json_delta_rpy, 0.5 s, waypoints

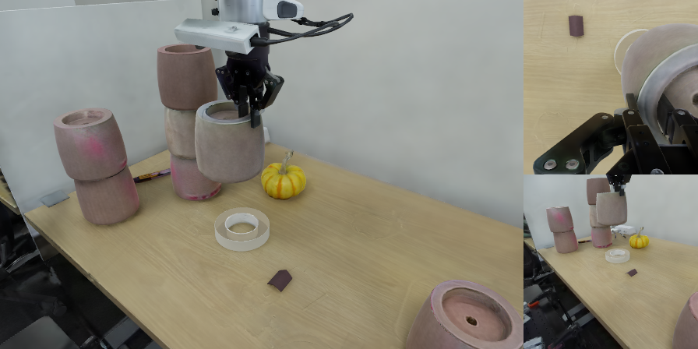R 541 1 314, 2 1 -100, 0 100 1, 23. Camera 76 -368 556, 69 50 -52, 59 -81 0

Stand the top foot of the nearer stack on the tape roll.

{"arm": {"position": {"x": 16.9, "y": -10.5, "z": -102.7}, "rotation": {"roll": -0.6, "pitch": 1.3, "yaw": 0.3}, "grip": 0.00}}
